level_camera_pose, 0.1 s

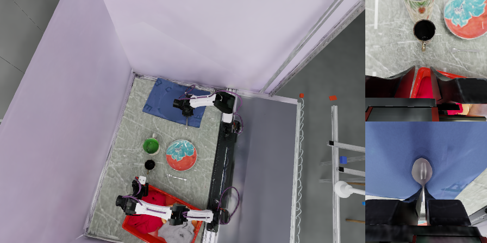R 33 1444 466, 2 99 17, 100 -1 -8, 7. L -240 1342 -5, 16 62 77, 98 0 -20, 44. Camera 1460, 0 96 28, 100 0 0
R508861367502599517600499492007 L440836249516562577598500480044

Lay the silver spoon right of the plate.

R507856367501598518600501491000 L440835249515562577598500480044
